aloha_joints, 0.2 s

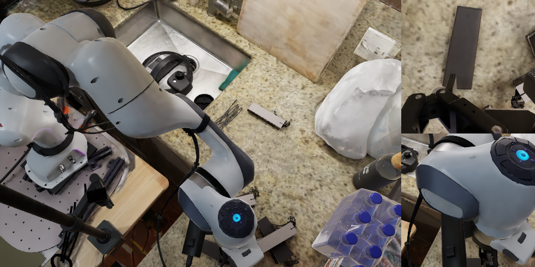R joints -52 30 -36 -109 24 132 -32, 631 58 214, 2 0 -100, -38 92 -1, 79. Camera 627 -63 1157, -24 33 -91, 81 59 0
[-0.907, 0.517, -0.624, -1.899, 0.424, 2.304, -0.562, 1.00]

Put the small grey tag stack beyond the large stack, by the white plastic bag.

[-0.795, 0.351, -0.619, -2.058, 0.296, 2.317, -0.725, 1.00]
